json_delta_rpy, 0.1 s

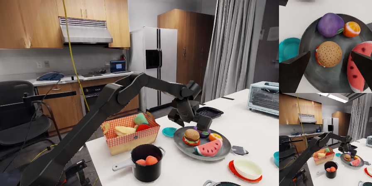R 592 116 88, 50 12 -86, 30 -95 4, 86. Camera 136 -315 429, 39 88 -26, 91 -42 -4

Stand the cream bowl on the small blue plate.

{"arm": {"position": {"x": 0.3, "y": -16.6, "z": 10.2}, "rotation": {"roll": 1.1, "pitch": -0.7, "yaw": -5.3}, "grip": 0.99}}
